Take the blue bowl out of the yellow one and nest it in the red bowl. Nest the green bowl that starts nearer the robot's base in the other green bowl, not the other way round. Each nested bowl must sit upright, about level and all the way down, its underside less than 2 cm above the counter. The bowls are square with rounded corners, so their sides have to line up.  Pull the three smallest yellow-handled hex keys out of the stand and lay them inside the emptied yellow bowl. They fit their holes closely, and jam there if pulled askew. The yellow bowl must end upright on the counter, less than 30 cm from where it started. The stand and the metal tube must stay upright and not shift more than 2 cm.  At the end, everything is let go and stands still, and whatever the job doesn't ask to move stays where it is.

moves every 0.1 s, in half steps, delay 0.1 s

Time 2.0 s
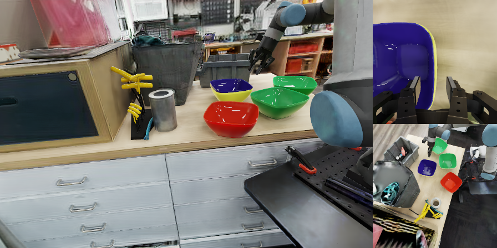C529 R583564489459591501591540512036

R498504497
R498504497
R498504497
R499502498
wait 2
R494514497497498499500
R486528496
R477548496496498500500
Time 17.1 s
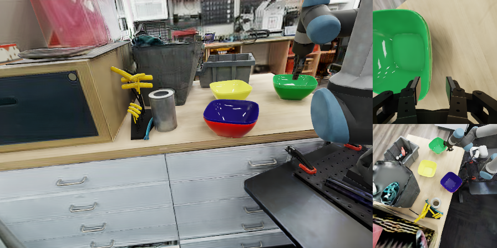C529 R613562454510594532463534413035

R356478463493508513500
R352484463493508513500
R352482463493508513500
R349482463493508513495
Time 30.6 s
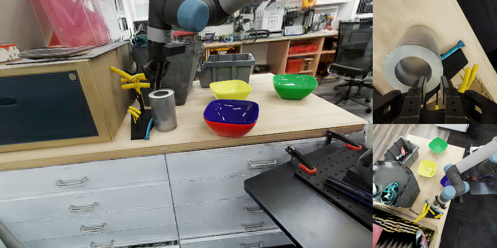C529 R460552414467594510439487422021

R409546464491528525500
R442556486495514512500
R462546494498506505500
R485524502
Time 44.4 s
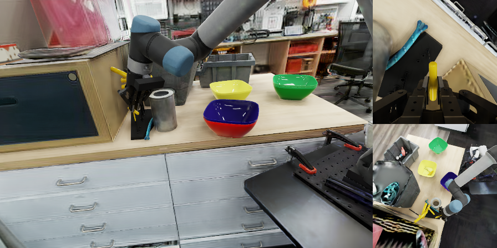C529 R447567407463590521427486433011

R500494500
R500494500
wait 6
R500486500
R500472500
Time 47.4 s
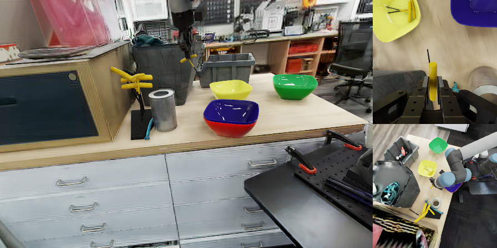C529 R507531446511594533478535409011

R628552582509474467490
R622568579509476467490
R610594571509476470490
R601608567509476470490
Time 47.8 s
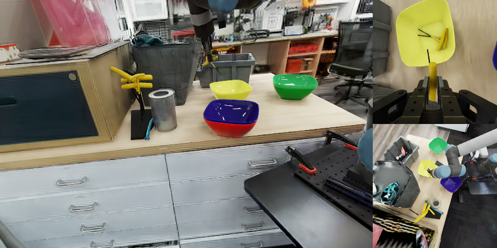C529 R532544462524587543504544410011

R590612560506480474490
R583606555505482477490
R561582540505486484490
R542560527502490487490
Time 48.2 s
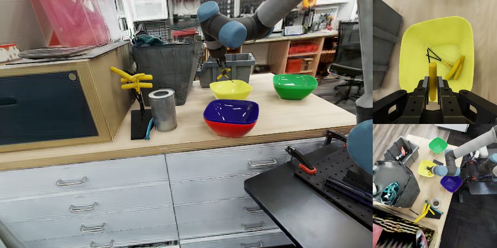C529 R544560471530582549518545413011

R519530510501496493490
R511516503
R504506500
R502506499
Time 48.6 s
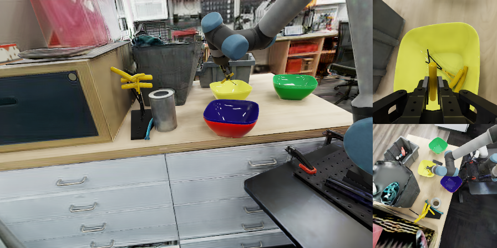C529 R547563472531581550521545413011

R502506499
R502506499
R500504500
hold
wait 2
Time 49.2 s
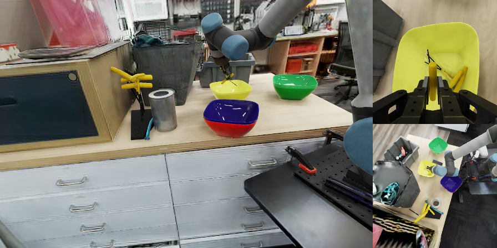C529 R547563472531581550521545413011

hold
R500516500
R500530500
R502558499
R502574499
R502570499
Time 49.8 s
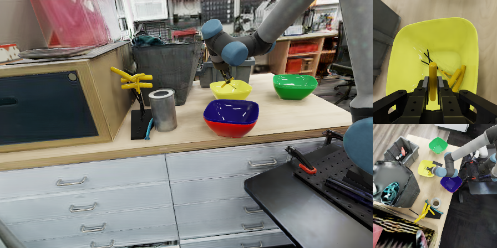C529 R547573472531581550521545413011

R500552500
R500524500500500500518
R500512500500500500518
R502502499500500500518
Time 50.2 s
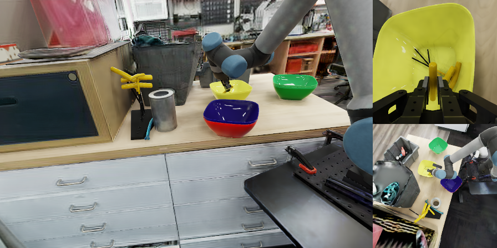C529 R547578472531581550521545413024

R502502499500500500508
hold
hold
hold
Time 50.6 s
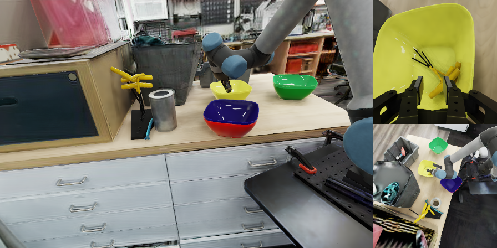C529 R547578472531581550521545413028

hold
R495484491
R488470482
R476430461500500500511
R466402448500500500511
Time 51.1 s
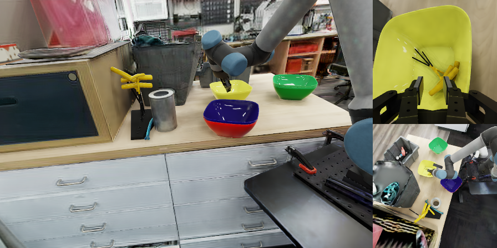C529 R545574469531581550521545413029

R464378442501500502540
R465374449501500502532
R475400463501500502540
R482426476500500500532
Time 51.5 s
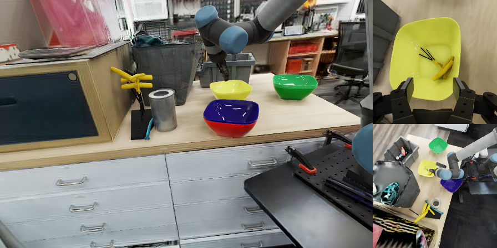C529 R540553460531581549521545413066

R490466490500500500519
R493480495502500499507
R496492500
R497494499
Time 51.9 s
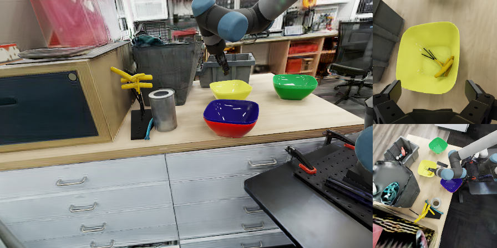C529 R539549459532581550521545413085

R497496499
R497496499
R497496499
hold
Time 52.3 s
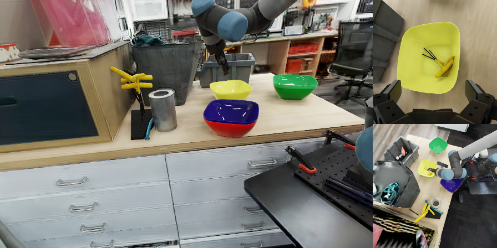C529 R539549458532581550521545413085

hold
hold
hold
hold
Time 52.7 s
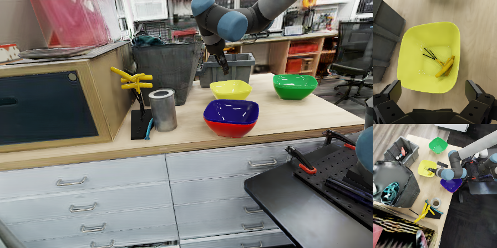C529 R538549458532581550521545413085

hold
hold
hold
hold
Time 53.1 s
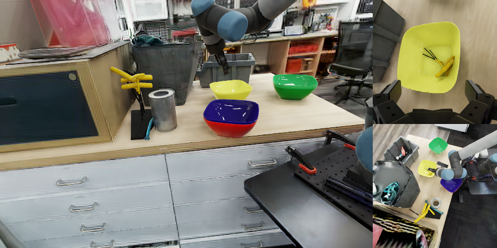C529 R538549458532581550521545413085

done
